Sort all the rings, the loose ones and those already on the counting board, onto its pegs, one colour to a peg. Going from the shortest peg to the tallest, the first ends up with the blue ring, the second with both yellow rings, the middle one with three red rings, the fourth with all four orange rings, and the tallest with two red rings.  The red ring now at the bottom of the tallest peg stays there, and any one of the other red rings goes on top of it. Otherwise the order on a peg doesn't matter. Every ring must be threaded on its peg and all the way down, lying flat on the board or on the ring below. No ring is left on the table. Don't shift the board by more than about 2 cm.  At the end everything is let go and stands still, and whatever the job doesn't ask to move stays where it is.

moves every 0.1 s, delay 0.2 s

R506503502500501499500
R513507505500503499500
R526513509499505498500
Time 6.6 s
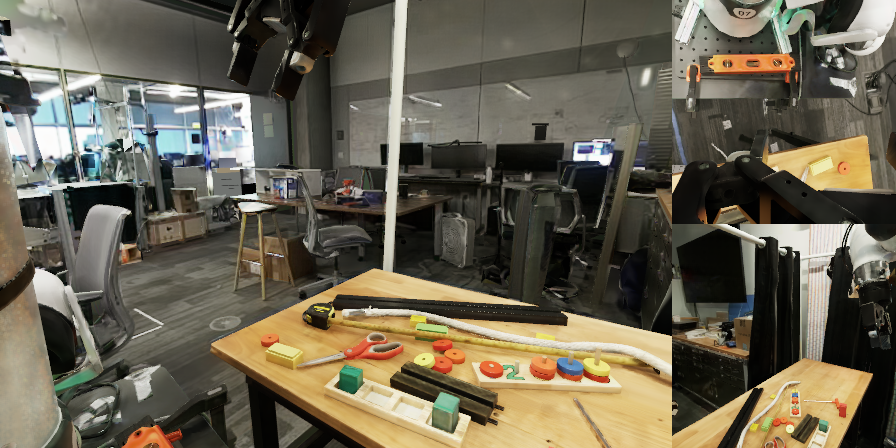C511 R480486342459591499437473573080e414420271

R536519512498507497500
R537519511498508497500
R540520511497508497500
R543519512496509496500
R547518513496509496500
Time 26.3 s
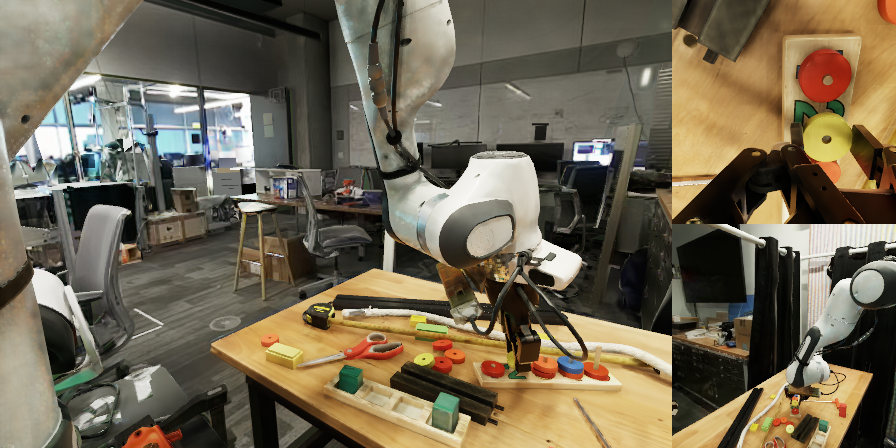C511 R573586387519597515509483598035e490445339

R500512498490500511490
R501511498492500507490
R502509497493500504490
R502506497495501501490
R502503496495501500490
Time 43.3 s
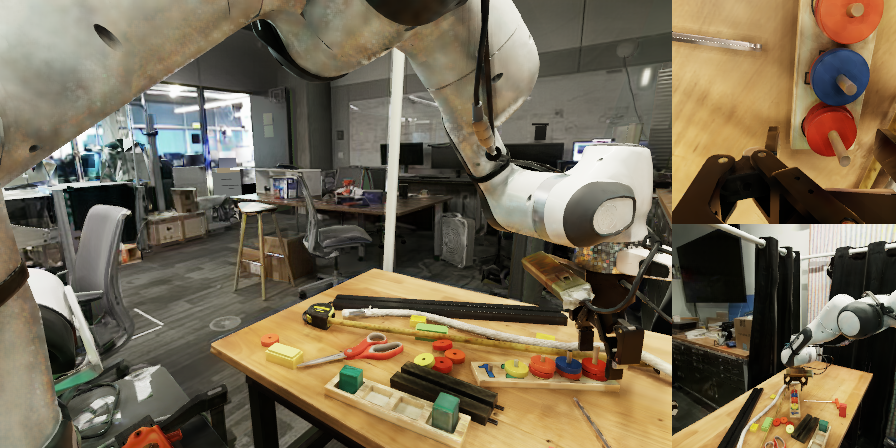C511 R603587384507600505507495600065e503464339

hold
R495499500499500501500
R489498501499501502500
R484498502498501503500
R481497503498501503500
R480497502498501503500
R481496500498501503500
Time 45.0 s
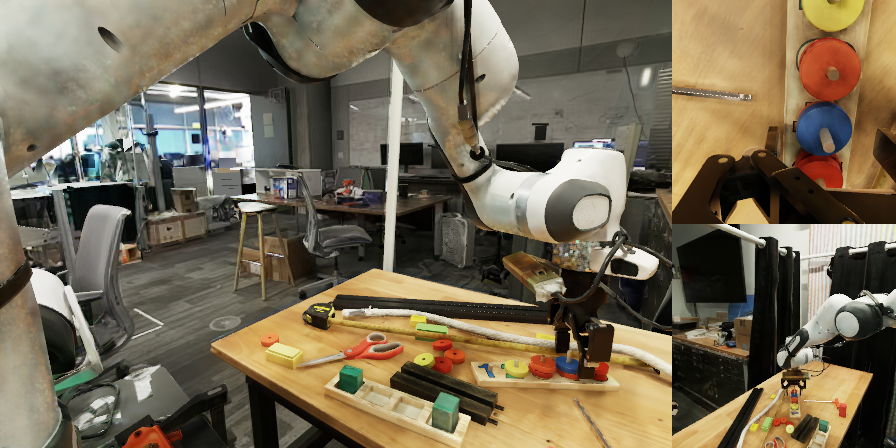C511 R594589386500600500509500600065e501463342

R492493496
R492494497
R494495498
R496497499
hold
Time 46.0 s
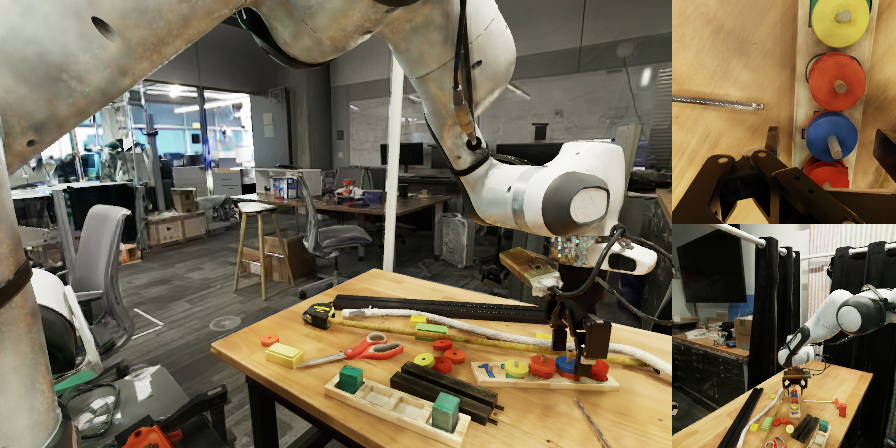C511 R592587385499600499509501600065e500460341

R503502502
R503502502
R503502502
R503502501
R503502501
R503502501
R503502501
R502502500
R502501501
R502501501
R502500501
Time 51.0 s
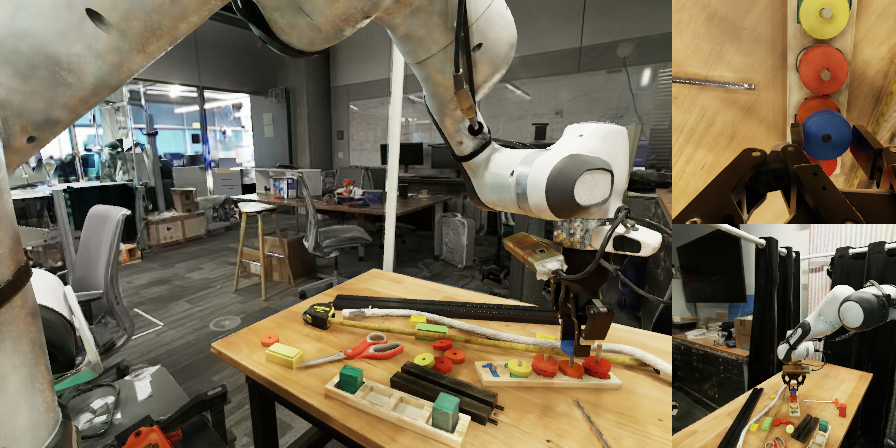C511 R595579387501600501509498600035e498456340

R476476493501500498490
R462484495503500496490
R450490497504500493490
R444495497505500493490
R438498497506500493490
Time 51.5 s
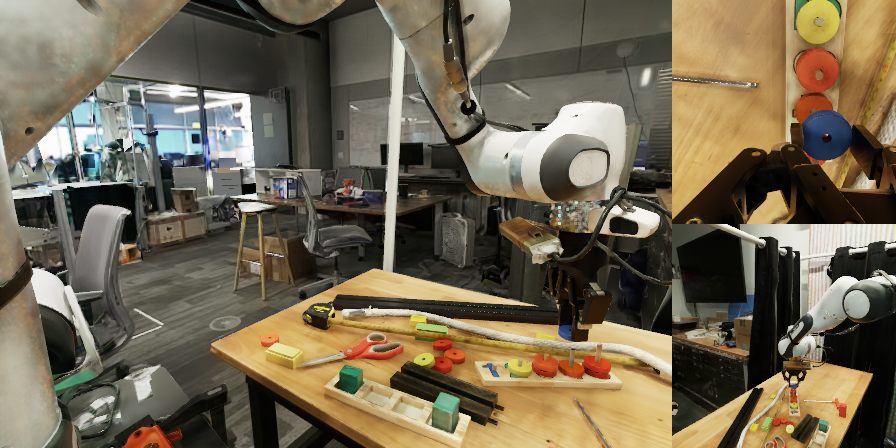C511 R591573387506600504509496599035e494450339

R435497496507500493490
R434496495508501493490
R447494493506501495490
R451495493506501495490
R456496493506501495490
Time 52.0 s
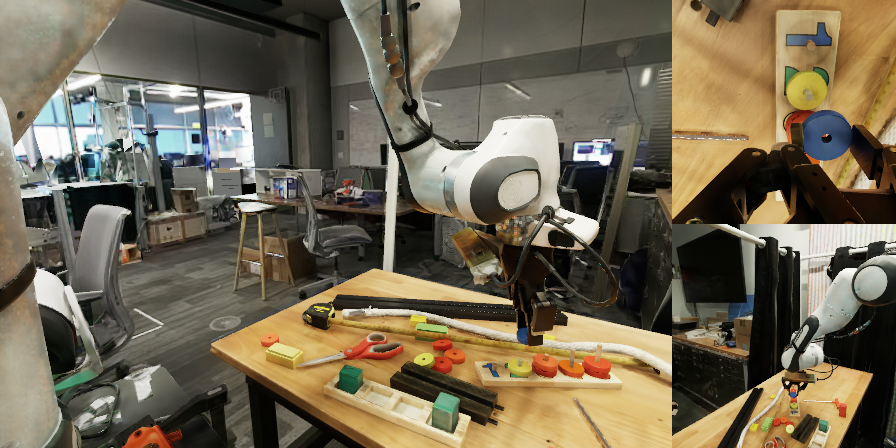C511 R573576389516598511507488599035e487441338

R460498494506501495490
R468503493504501497490
R476506492
R484507492
R489505493
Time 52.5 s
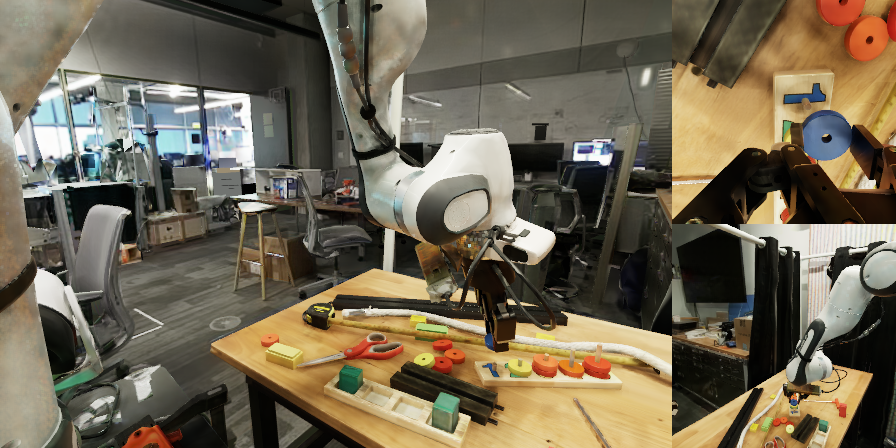C511 R563579390521597516507483598035e483437337

R493506494
R495507494
R496508494
R496509494
R497509495
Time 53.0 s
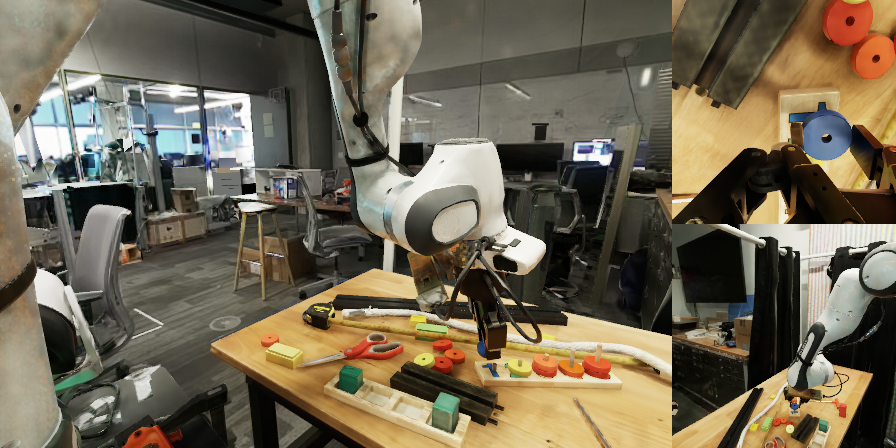C511 R561582389521597516508482598035e484438338

R497506496
R498503496
R499500496
R499499497
R499498497
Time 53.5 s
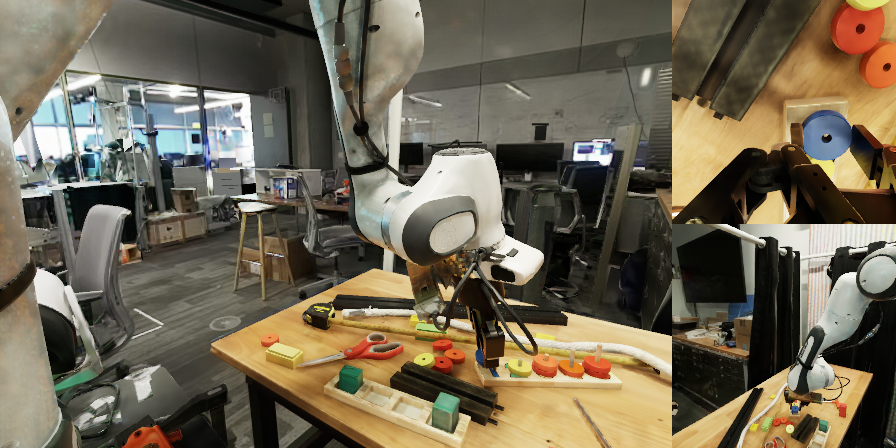C511 R560584389521597516508482598035e485439338

R499498497
R499499497
R498499496
R498499497
R497499497
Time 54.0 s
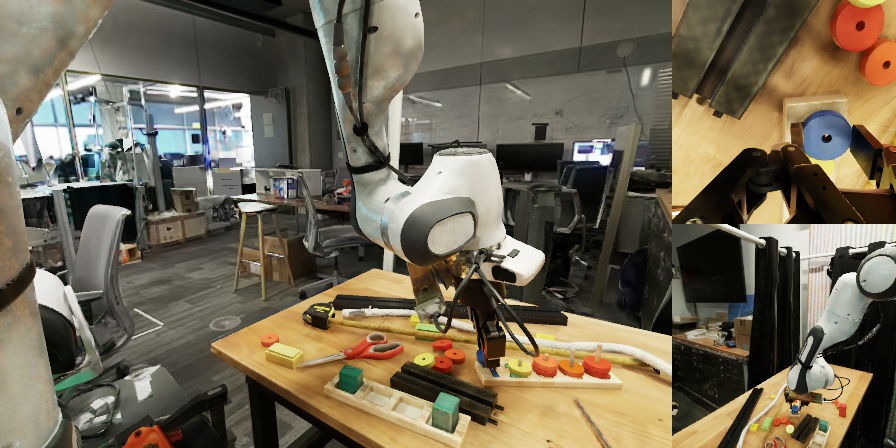C511 R561584388521596517508482598035e485439338

R498499499
R498498499
R499498500
R499498500
R499498500
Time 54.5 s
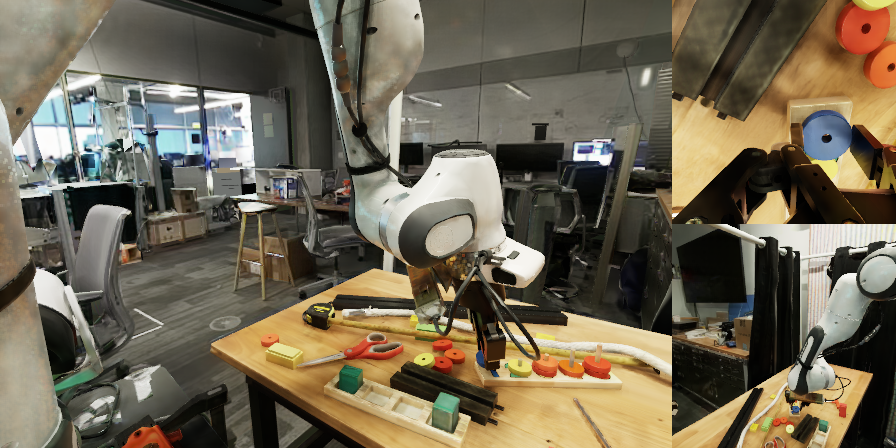C511 R560584388521596517507482598035e485439338

R499498500
R499498500
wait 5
R502502501
R504503502
R505504503
R505506503
R505506503
R506507503
R506507504
R506507504
R506507504
R506507504
R506507504
R506507504
R505507503
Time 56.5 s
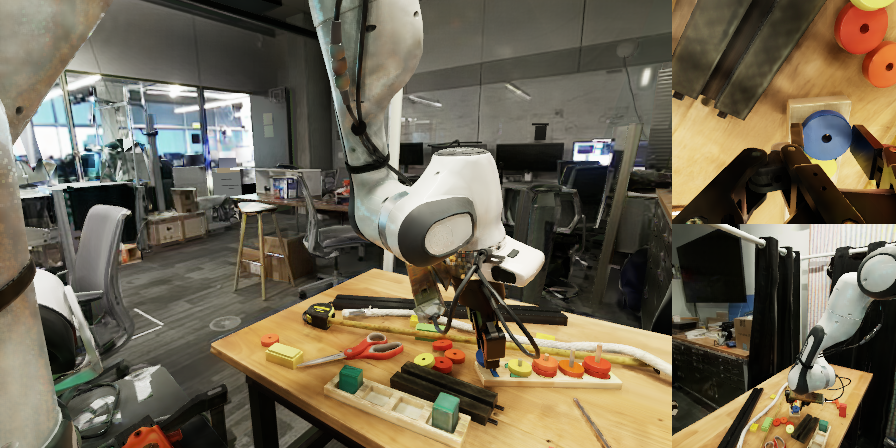C511 R560584388521596517507482598035e485439338

R504505502
R503503501
R501501501
R500500500
R499500500
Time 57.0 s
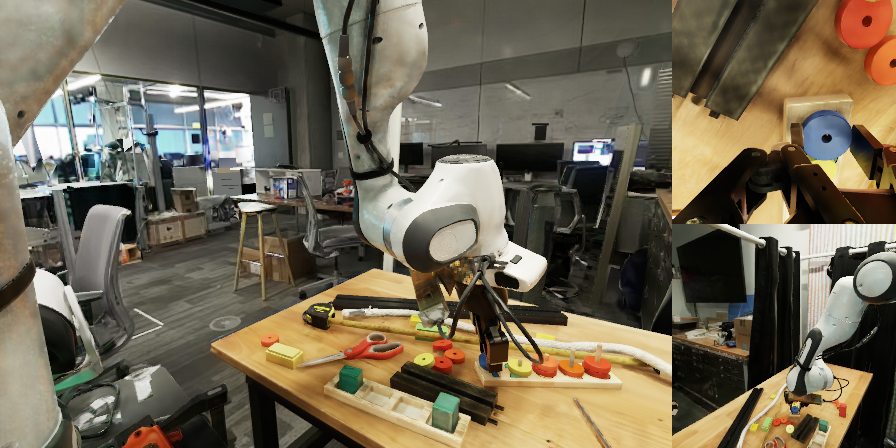C511 R562587389521596516507482598035e487441339

R499501500
hold
R499502500
R499502500
R499503500
R499504500
R499504500
R499504500
R499504500
R499504500
R499504500
R499504500
R499504500
R499504500
R499504500
R499504500
R499504500
R499504500
R499504500
R499499500
R499493500
R497487496
R496481493
R496484494
R497487494
R497490493
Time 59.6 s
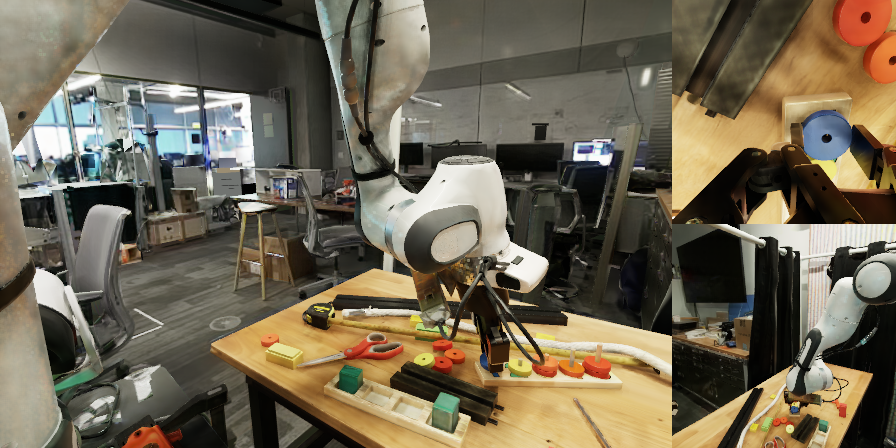C511 R563586389521596517507481598035e487442339

R497491493
R497491494
R496491494
R496490495
R496490495
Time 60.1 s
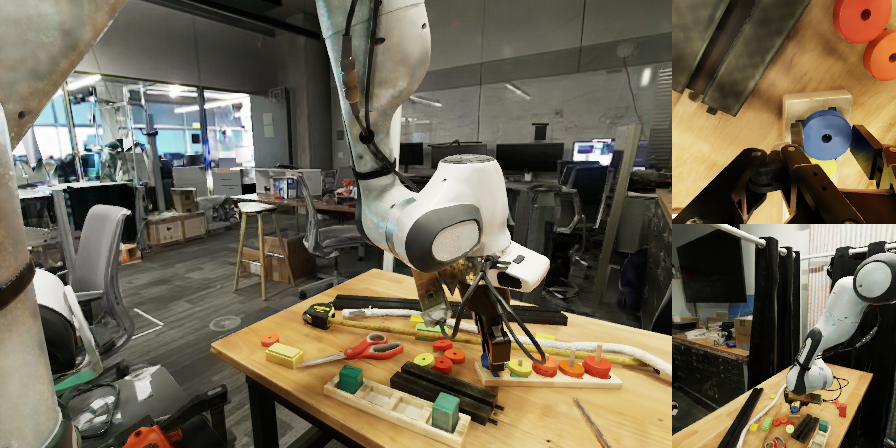C511 R563586389521596517507481598035e487441339

R496490495
R496490495
R496491495
R496493495
R497496497
R498498498
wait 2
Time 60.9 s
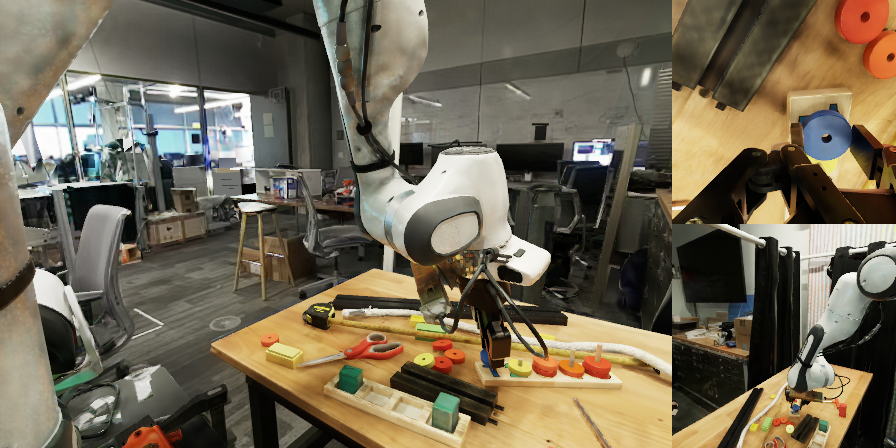C511 R562584387521596517507481598035e485439338

R501502502
R501502502
R501502502
R502502502
R502502501
R502502501
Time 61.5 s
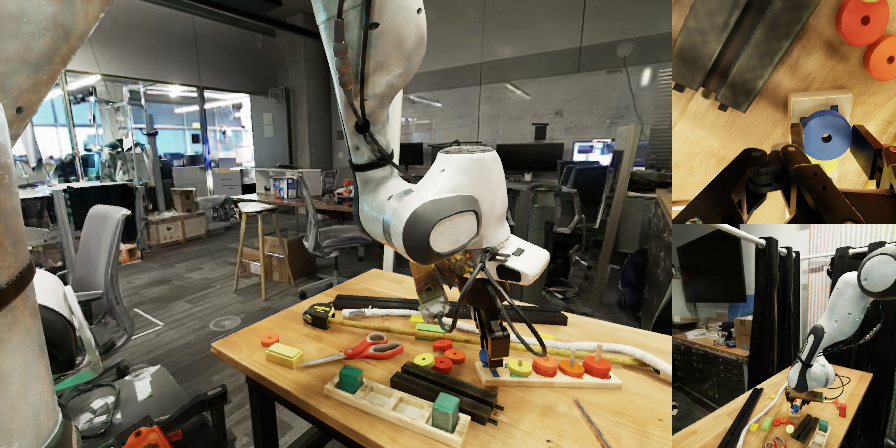C511 R561584388521596517507482598035e485439338

R502502501
R504504502
R506505504
R507506504
R507507505
R507506504
R506506504
R505504504
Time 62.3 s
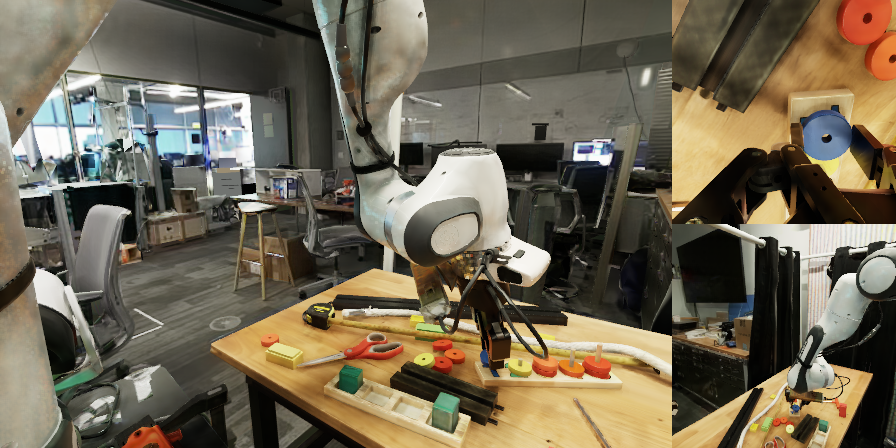C511 R562585388521596516507482598035e486440338

R505503503
R505503503
R504502503
R504503502
R503503502
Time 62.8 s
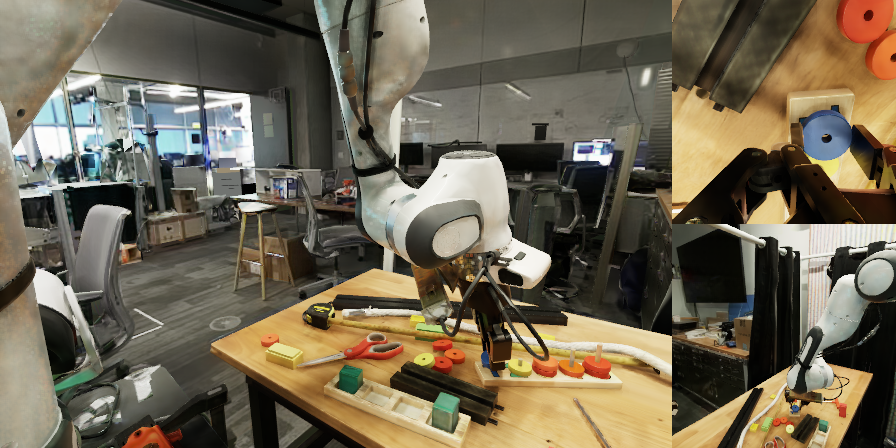C511 R563585388521596516507482598035e486441339

R502502501
R501502501
R501501500
R501501500
hold
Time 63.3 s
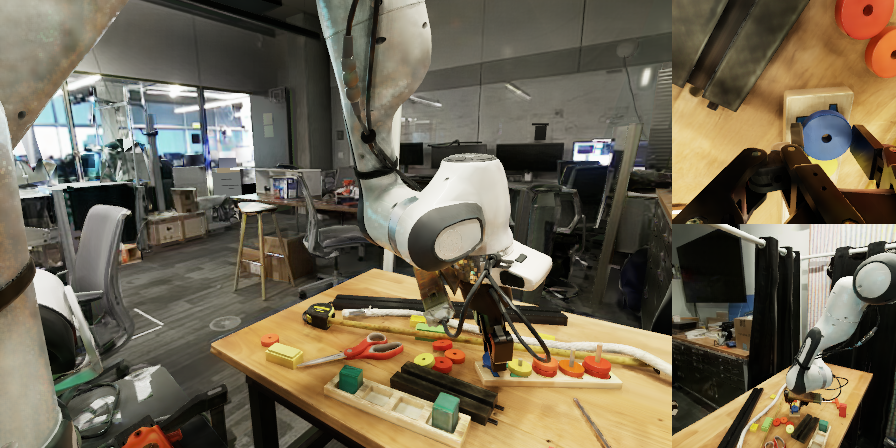C511 R564586389521596516507482598035e487442339

R501501500
R501502500
R501502500
R501502500
R501502500
R500502500
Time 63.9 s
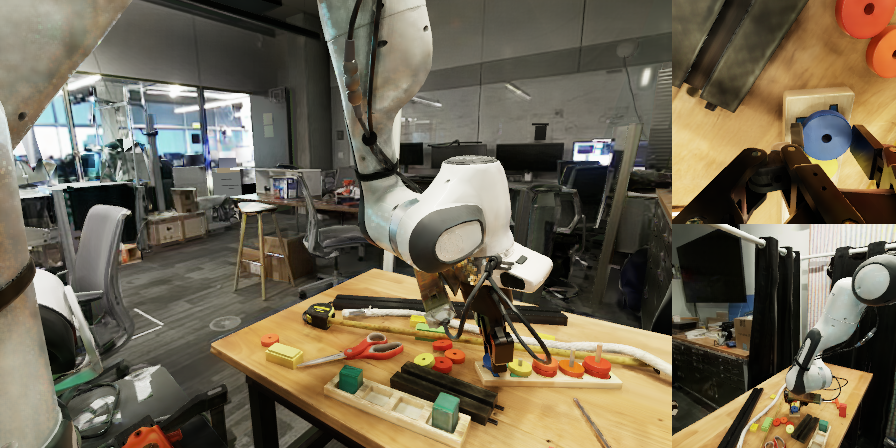C511 R564587389521596516507482598035e487442340

R500502500
hold
hold
hold
hold
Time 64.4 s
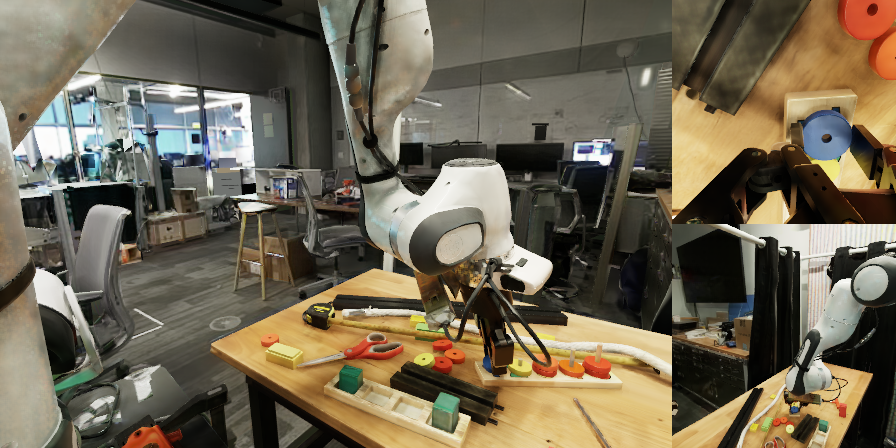C511 R564588389521597516507482598035e488443340

hold
R500500500500500501490
R500500500498500502490
R500501500497500504490
R499501499495500506490
R499502498494500507490
R498502498493500507490
R497504498493500508490
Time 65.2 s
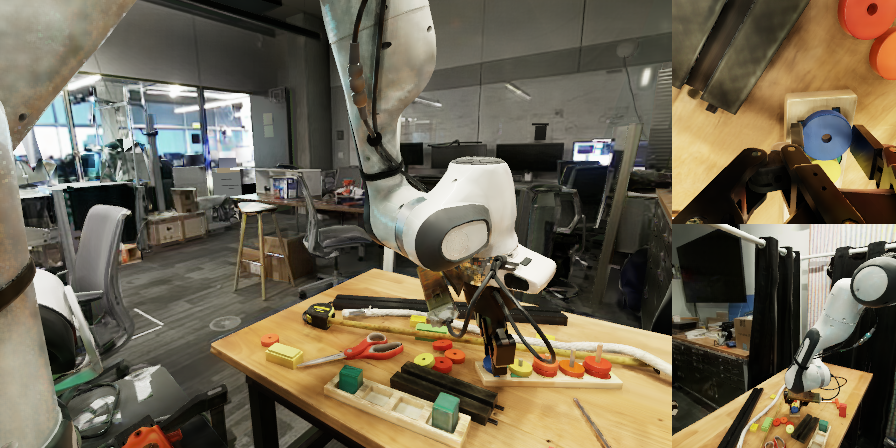C511 R564588389516598514508485599035e488443340

R496505498492500508490
R497504497493500506490
R499504497494501503490
R499503497496501501530
R499502497496500500530
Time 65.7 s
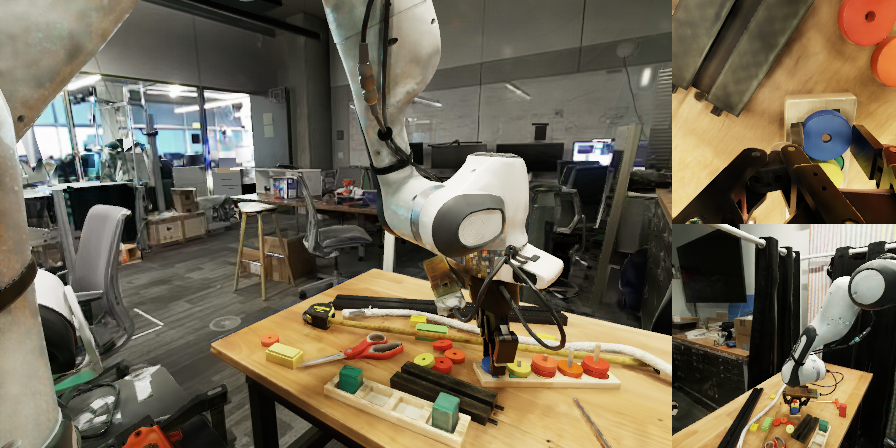C511 R563589389507599509509490599035e487444341

R499501497497500500530
R500500497497500500523
R500500498497500500515
R500500499498500500507
hold
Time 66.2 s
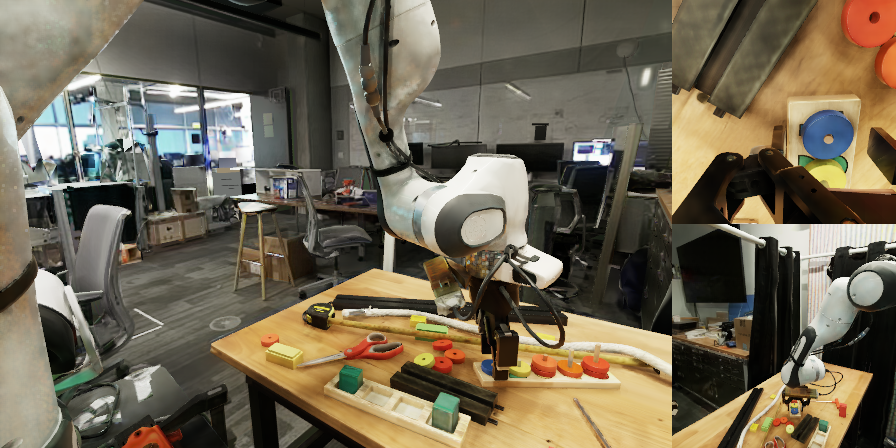C511 R563589388507600507509493599066e487444342

hold
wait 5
R507498500
R514497499499499502500
R526495499498499503500
R534495499498498504500
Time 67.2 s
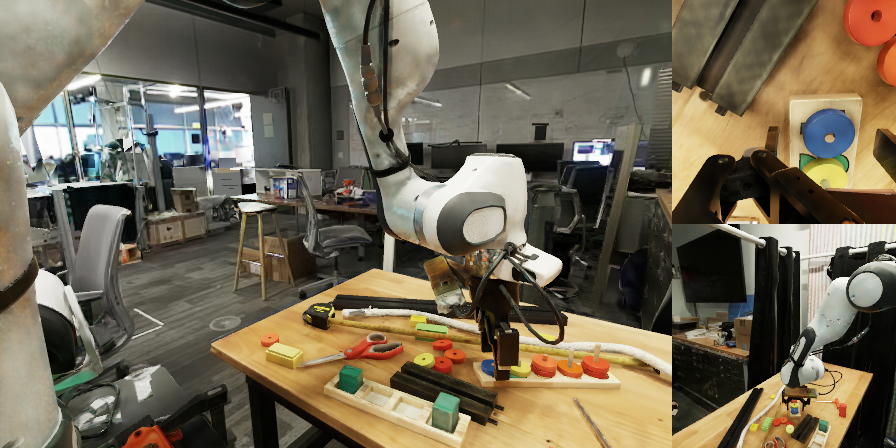C511 R564589388507600505509494599065e487445343

R531497499498499503500
R530500500499498502500
R526502500499497502500
R523503501499497502500
R521503501499497502500
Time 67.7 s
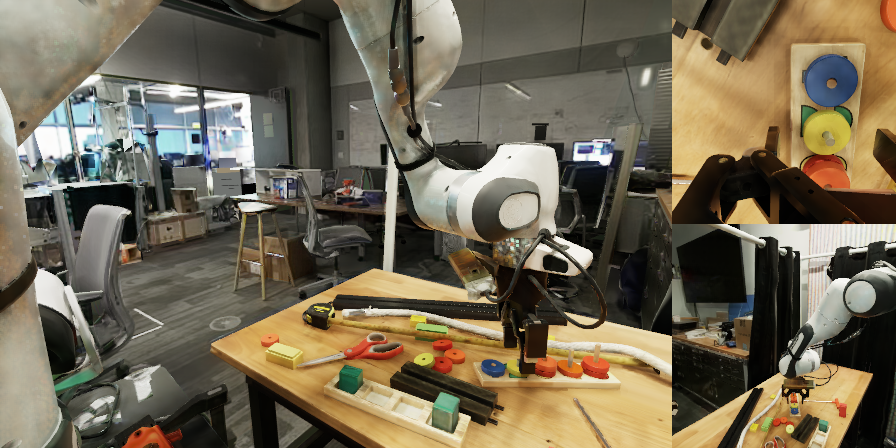C511 R574586387503600502509498600065e490448343

R517503502500497502500
R514503502500497502500
R513503501500497502500
R513502501500497501500
R513502501500497501500
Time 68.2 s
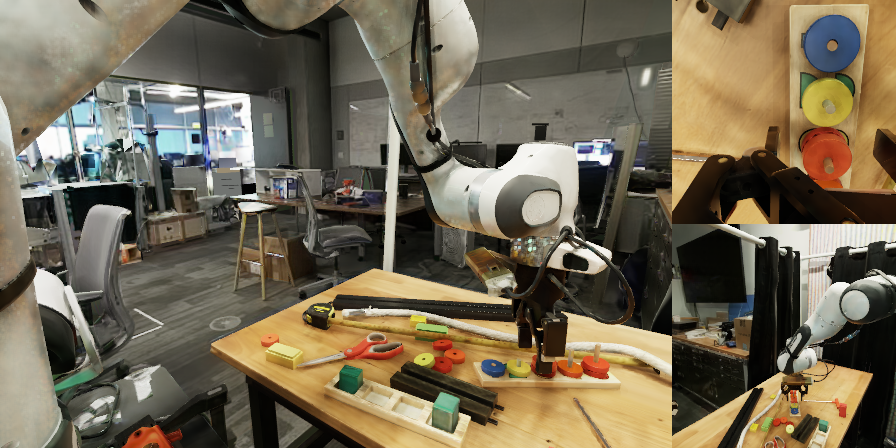C511 R579587387501600500509500600065e493452343

R512502500500496501500
R510502500500496501500
R508502501501497501500
R505502501501497501500
R503502501501497501500
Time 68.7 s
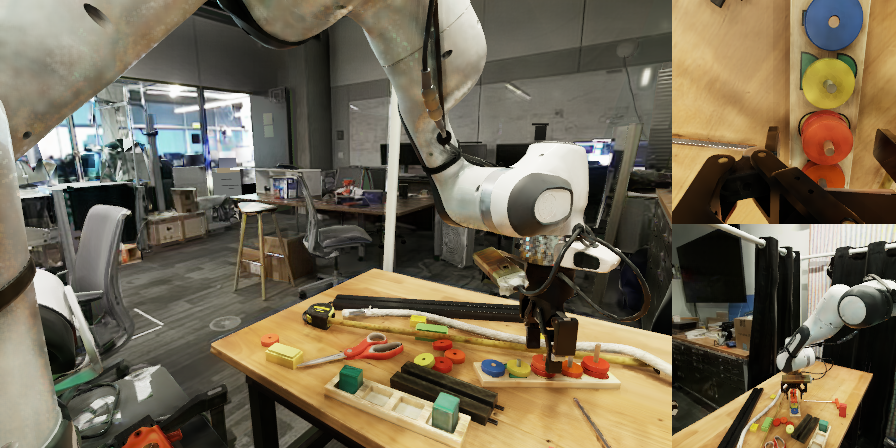C511 R583587387501600499508501600065e495455343

R502502501501497501500
R502502501501497501500
R502501500501497501500
hold
hold
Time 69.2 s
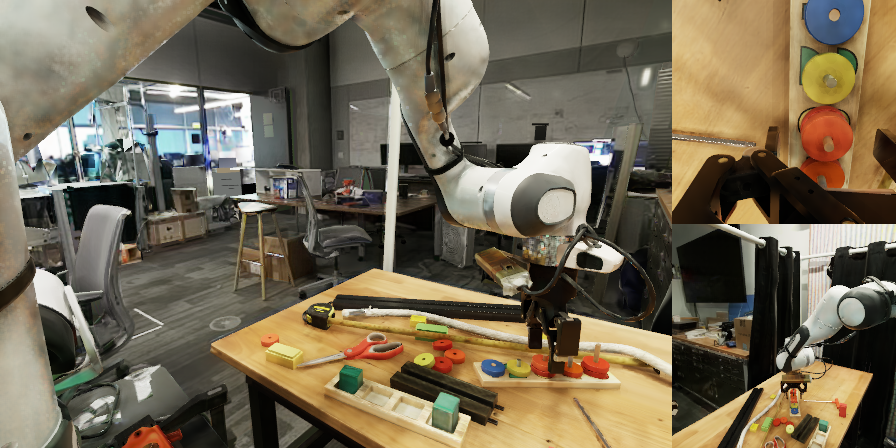C511 R583587387500600498507502600065e495455343

R499501502
R498501503
R498500503
R499500502
hold
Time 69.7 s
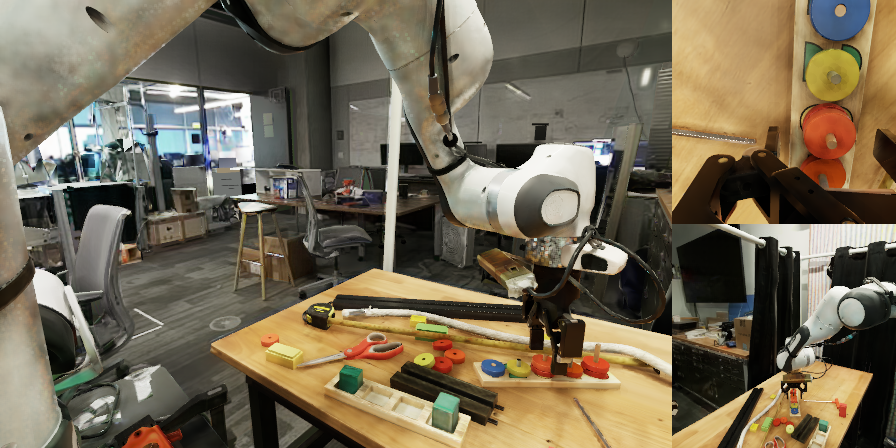C511 R584587387500600499505501600065e496456343

hold
hold
R500500500501501500486
R500499501501500500486
R500499501501500500460
R500499501501500500460
